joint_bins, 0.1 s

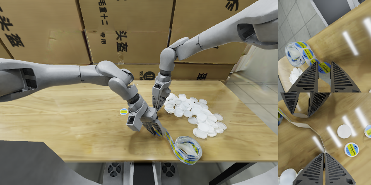R joints 21 -20 -137 -72 26 25 56, 252 -87 45, -13 10 -99, 50 87 3, 2. L joints 13 43 92 -109 36 -44 -41, 90 -76 44, -12 -50 -86, 39 77 -50, 39. Base. Camera -235 23 564, 79 0 -62, 0 -100 1

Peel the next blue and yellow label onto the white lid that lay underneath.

128 128 128 128 128 128 128 0 128 128 128 128 128 128 128 77 128 128 128
